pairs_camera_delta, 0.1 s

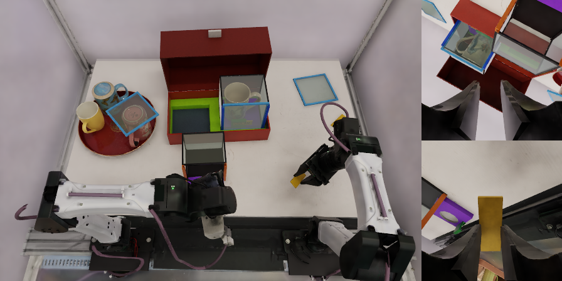R 278 109 891, -24 29 93, 63 77 -8, 25. L 14 101 804, 38 -7 92, -86 34 38, 28. Camera 981, -1 -49 -87

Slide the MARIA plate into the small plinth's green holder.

R: position x=-68 y=-24 z=-43 rotation rx=+3.9 ry=-19.7 rz=-7.4 grip=-25 | L: position x=+0 y=+0 z=+0 grip=+1
